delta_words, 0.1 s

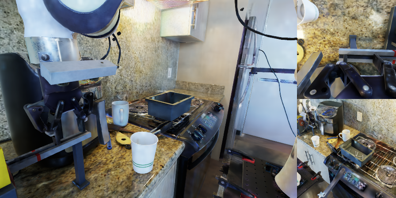R -188 181 324, 3 100 6, -56 6 -83, 55. Camera 319, 1 25 97, 100 -3 0

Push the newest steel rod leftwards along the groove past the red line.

R left 8 down 6 near 19 tipright 1 close 1
